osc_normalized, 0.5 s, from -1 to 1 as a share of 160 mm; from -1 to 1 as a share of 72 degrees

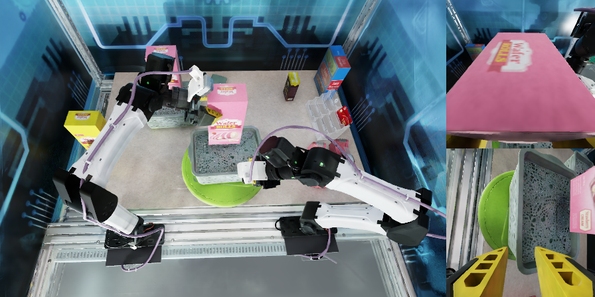R 138 -99 211, 35 47 -81, 91 5 42, 35. L 273 4 366, -1 -94 -34, -100 1 0, 62. Camera -173 33 931, 48 -5 -87, -7 -100 2

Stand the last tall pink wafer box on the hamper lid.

[0.000, 0.001, 0.002, 0.001, 0.001, -0.004, 0.23, 0.000, 0.000, -0.002, 0.001, 0.002, 0.000, -0.07]
